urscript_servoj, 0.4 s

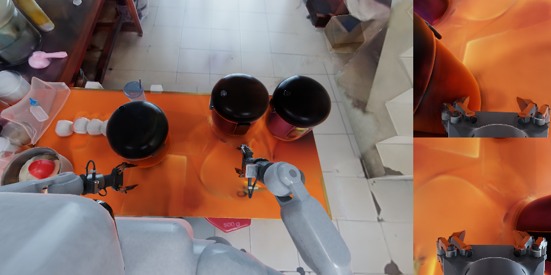R joints 36 -24 -77 133 7 -14 -55, 336 -319 142, 42 27 -87, 90 -1 43, 88. L joints 137 5 -62 -140 -16 23 12, 261 130 68, 32 -54 -78, -93 -3 -37, 87. Camera 107 -175 931, 38 -1 -92, 3 -100 2
servoj([0.6339, -0.4209, -1.3479, 2.3215, 0.1182, -0.2474, -0.9575]) # right
rq_move(3) # right
servoj([2.3919, 0.0835, -1.0887, -2.4363, -0.2736, 0.4014, 0.2017]) # left
rq_move(6) # left

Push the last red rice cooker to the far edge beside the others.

rq_move(0) # right
servoj([2.3899, 0.1162, -1.1057, -2.4238, -0.3111, 0.4168, 0.1534]) # left
rq_move(0) # left
